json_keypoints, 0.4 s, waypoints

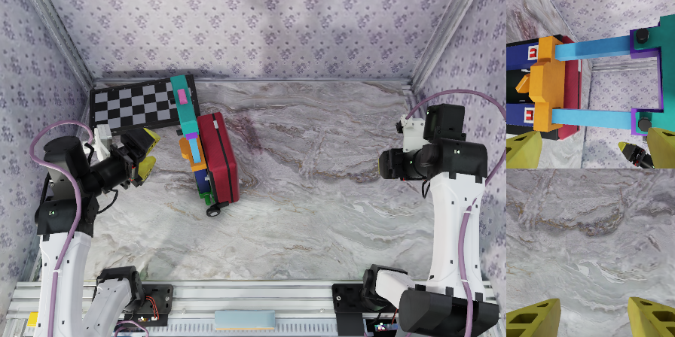R 242 -334 256, 47 1 -88, 2 -100 0, 45. L 252 214 314, 72 -62 -31, 13 -31 94, 69. Camera -170 -2 953, 50 0 -86, 0 -100 0
{"right": {"points": [185.9, -334.7, 362.4, 241.6, -301.1, 256.4, 242.9, -366.3, 256.5]}, "left": {"points": [164.8, 287.9, 350.9, 257.5, 199.6, 356.0, 245.8, 227.8, 271.9]}}

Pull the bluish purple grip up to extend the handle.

{"right": {"points": [185.8, -334.7, 362.4, 241.6, -301.2, 256.5, 242.9, -366.1, 256.5]}, "left": {"points": [163.5, 287.3, 350.8, 255.6, 198.4, 357.0, 245.1, 227.3, 272.2]}}
